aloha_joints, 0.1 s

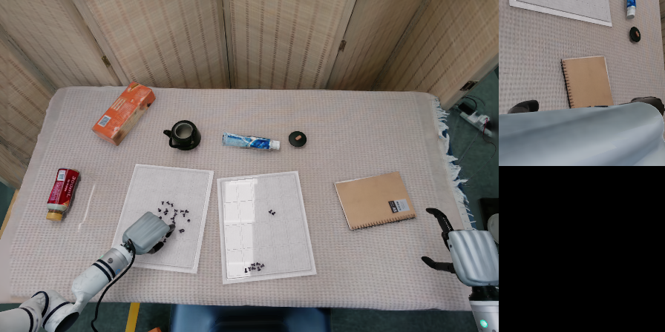R joints 2 -67 5 -88 -88 86 -5, 332 -424 196, 49 42 -77, 85 -5 52, 103, tips -17 69 145, -20 159 147, -29 79 93, -42 84 75, -56 85 63. L joints -37 -84 6 -73 87 51 10, 373 241 10, -14 -27 -95, 82 -57 4, 17, tips 6 98 114, 25 118 142, 24 81 82, 39 86 72, 57 83 68. Camera 208 -20 875, 42 1 -91, -2 -100 -2
[-0.654, -1.462, 0.106, -1.275, 1.525, 0.895, 0.169, 0.17, 0.006, 0.098, 0.114, 0.025, 0.118, 0.142, 0.024, 0.081, 0.082, 0.039, 0.086, 0.072, 0.057, 0.083, 0.068, 0.036, -1.175, 0.081, -1.542, -1.539, 1.497, -0.090, 1.00, -0.017, 0.069, 0.145, -0.020, 0.159, 0.147, -0.029, 0.079, 0.093, -0.042, 0.084, 0.075, -0.056, 0.085, 0.063]

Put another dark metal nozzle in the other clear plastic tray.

[-0.654, -1.467, 0.108, -1.271, 1.526, 0.894, 0.168, 0.23, 0.006, 0.098, 0.114, 0.025, 0.117, 0.142, 0.024, 0.081, 0.082, 0.039, 0.086, 0.072, 0.057, 0.083, 0.068, 0.036, -1.175, 0.081, -1.542, -1.539, 1.497, -0.090, 1.00, -0.017, 0.069, 0.145, -0.020, 0.159, 0.147, -0.029, 0.079, 0.093, -0.042, 0.084, 0.075, -0.056, 0.085, 0.063]
